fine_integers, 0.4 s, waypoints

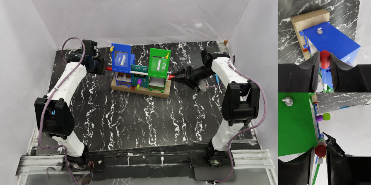R 351 -146 195, 3 75 -66, -97 19 17, 23. L 424 197 200, 55 -4 -83, 81 -19 55, 18. Camera -184 18 967, 51 1 -86, -2 -100 -3
35128,-14636,19529,-14929,19552,8614,2282,42411,19713,19977,20728,16939,5909,1762

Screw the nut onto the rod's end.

34828,-14474,19296,-13215,21448,12500,808,42412,19716,19976,20705,16985,5901,524
